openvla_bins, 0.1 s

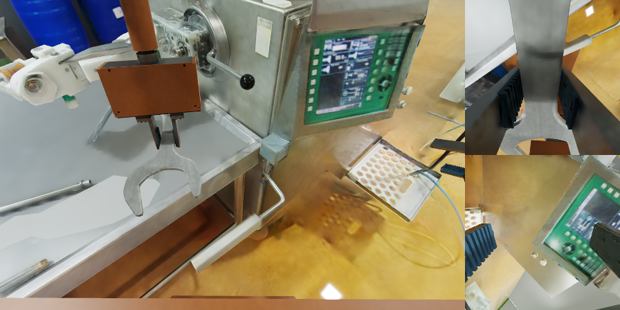R 504 6 526, -37 -25 90, -65 -62 -44, 88. L -138 -31 472, 3 80 60, 99 -10 10, 30. Base. Camera 567, 0 -69 -73

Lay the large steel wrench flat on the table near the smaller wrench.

128 128 128 128 128 128 255 126 128 127 128 128 128 0 128 128 128
